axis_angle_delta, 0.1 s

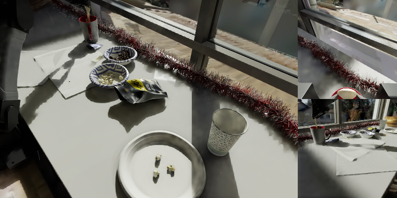R 509 382 168, 71 53 -45, 60 -80 -1, 32. Camera 58 -543 476, 51 53 -67, 74 -67 3

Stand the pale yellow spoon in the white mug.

position: 0.2 0.3 -2.3; rotation: -0.60 0.77 0.24 2.1; gripper: 2.7
